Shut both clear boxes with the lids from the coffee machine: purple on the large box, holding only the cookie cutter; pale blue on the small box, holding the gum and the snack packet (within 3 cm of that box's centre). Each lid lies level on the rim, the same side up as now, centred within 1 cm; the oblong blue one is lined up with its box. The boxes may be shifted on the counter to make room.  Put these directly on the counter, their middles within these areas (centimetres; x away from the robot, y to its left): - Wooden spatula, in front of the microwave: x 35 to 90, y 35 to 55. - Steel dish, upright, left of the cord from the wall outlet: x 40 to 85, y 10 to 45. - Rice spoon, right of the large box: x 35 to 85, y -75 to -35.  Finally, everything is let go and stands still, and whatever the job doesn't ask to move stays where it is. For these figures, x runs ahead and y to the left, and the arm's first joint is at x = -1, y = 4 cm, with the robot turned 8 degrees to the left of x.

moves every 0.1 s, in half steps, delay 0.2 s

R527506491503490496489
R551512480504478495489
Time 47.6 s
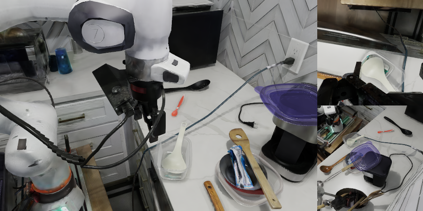C536 R490596354493600504453493588087e376531342

R576518472505468493481
R588520465505464493489
R595518462505460493479
R597516461504458491488
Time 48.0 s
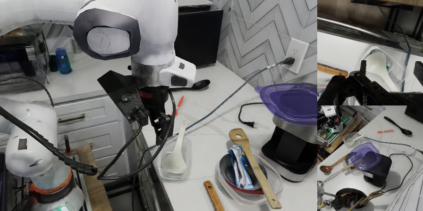C536 R498599352496600507443492582064e380529341

R597516461504458491481
R597514461504458491491
R597514461502462490492
R599514461502466490500
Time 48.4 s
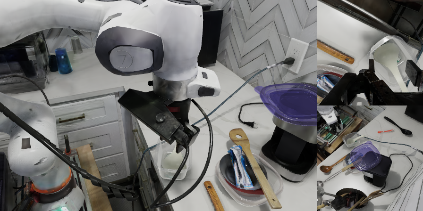C536 R510602347499599510427492568044e390526340

R599514464502468490500
R600514466503466492500
R600514468504466491500
R600514468504466491500
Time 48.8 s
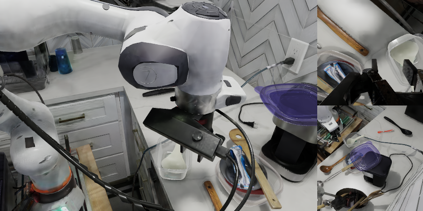C536 R523605342503599511417496555044e401523340

R601514465504468491500
R601514465503468492500
R603514464502466490500
R603514464501466488500
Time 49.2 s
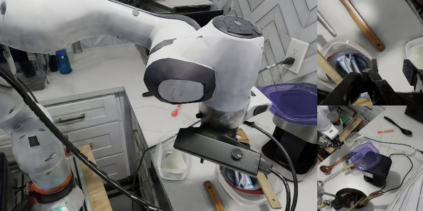C536 R535609337505599515409499541044e414522343

R605514463500462487500
R607514462497460486500
R602514462496462484500
R597514465495464487500
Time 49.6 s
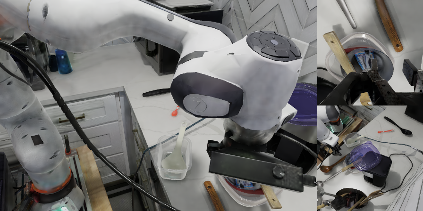C536 R548611333509598520403504525044e428522351

R581512469494470489500
R568510471495476491500
R553506477497480495500
R543500482500482496500
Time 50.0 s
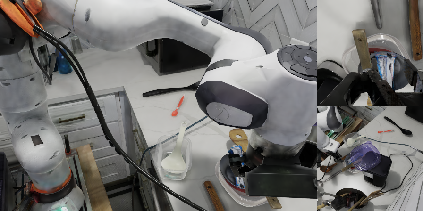C536 R559614329513597520401511510044e441525359

R534498487501484497500
R526496493501488497500
R523496497504488498500
R524496499504490498500
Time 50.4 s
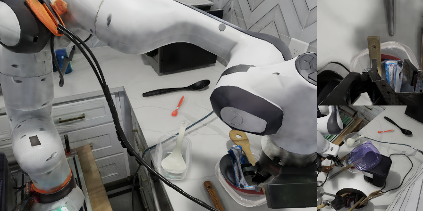C536 R564615326513597519401513503044e447527363

R523496497504490498500
R520496499504492498500
R516496501504492498500
R515496503504492500500
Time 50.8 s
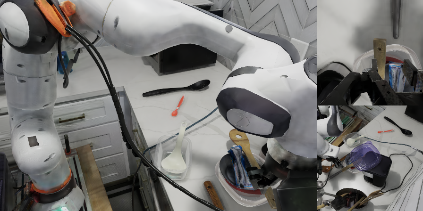C536 R566616325514597519401514500044e450529364

R513494502504494500500
R511494503504494500500
R509494504504496500500
R507494505
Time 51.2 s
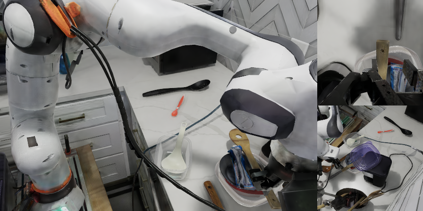C536 R568616324514597519401514499044e452530364

R505494506
R505494506
R505494504
R504496503
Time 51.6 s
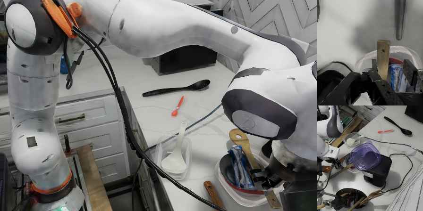C536 R568616325514597521401514498044e452530364

hold
hold
hold
hold
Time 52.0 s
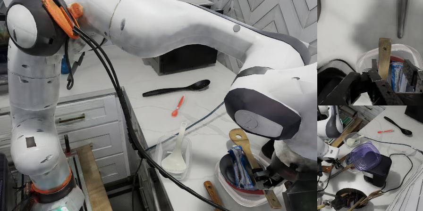C536 R568615325514597522401514497044e453530364

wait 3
R505524504
R507542510
R508554511
R510558511
R510554506
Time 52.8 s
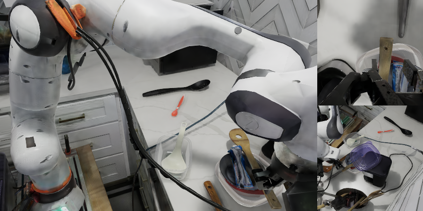C536 R569618327513597523401514497044e455531364

R509544504
R505536502
R503526501
R502522499
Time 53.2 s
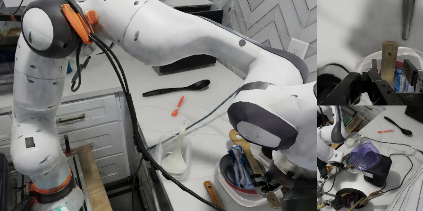C536 R570625328511597522401513497044e458533366

R502520499
R503522501
R501522502
R501520502
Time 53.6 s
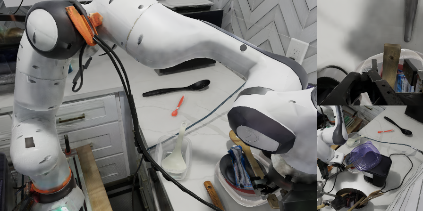C536 R571627329512597522401513497044e459534366

R500516500
R499512498
R501508497
R498506496
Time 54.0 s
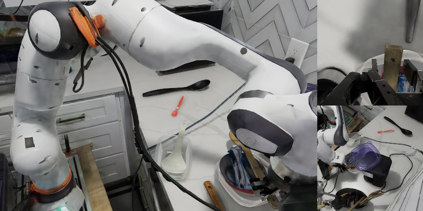C536 R571629329512597522401513497044e459534366

R499506498
R499506498
R497506499
R496502502
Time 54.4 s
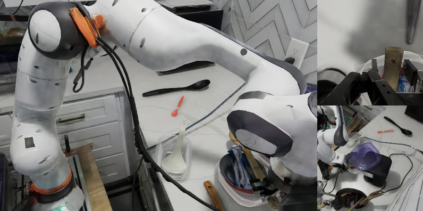C536 R571630328512597522401513497044e459534366

R497498504
R497494504
R497492506
R496492505
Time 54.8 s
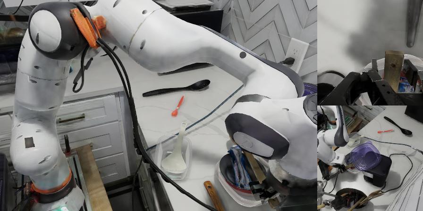C536 R571631328513597521401514497044e459534366

R497494504
R496498502
hold
hold
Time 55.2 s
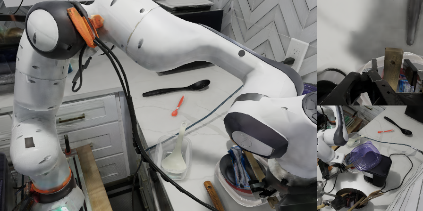C536 R571630329514597522401515497044e458534366

hold
hold
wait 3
R501500497498502501460
R501500497498502501460
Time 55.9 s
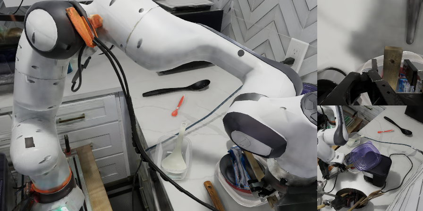C536 R571630329514597522401515497044e458533366

R501500497498502501460
R499500498498502501469
R499500498498502501475
R498502496498502501475
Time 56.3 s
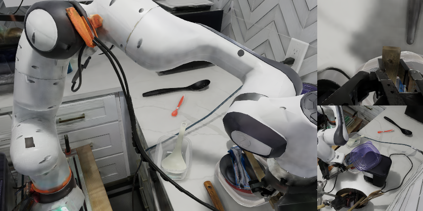C536 R571630329514597522401515497025e458533366

R498502496498502501475
hold
hold
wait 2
R500476500
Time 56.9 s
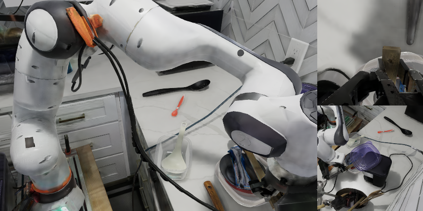C536 R571630329514597521401515498025e458533366

R500450500
R490430515500502500490
R481416528502506499490
R463422551504512500490
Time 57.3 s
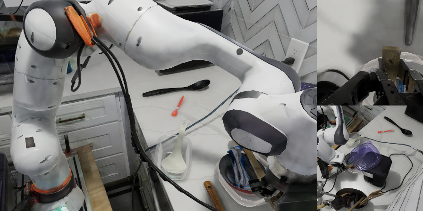C536 R571627328514597519401514498025e456532366

R445436567505516502490
R432452576507518501490
R427458581506518499490
R425460582507518496490
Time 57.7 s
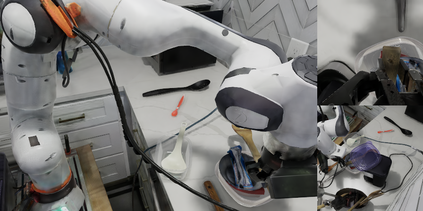C536 R566618334514598515401513506025e446527363

R425458582507520496490
R428456583508520494490
R428456583508520494490
R431456584508520494490
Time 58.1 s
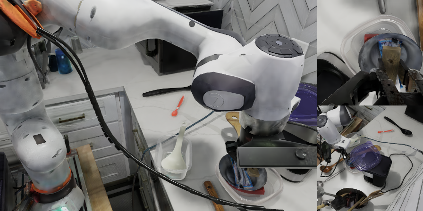C536 R556614346515598512402513517025e430522354

R433458580506522495490
R439462577504522495490
R441466574503524496490
R448472573503524496490
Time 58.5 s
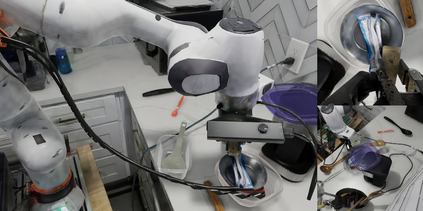C536 R548610358517598512404514525025e419521347

R451476571501524497490
R456480571501526497490
R460482571501526497490
R466486572501528497490
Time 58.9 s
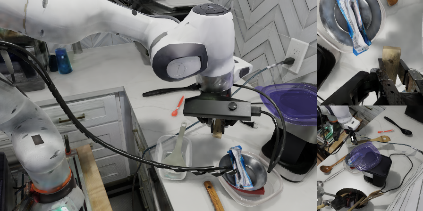C536 R541607372520597511408515535025e411521345

R470488572501528497490
R474492572501528497490
R479494572501528497490
R482496573498526496490
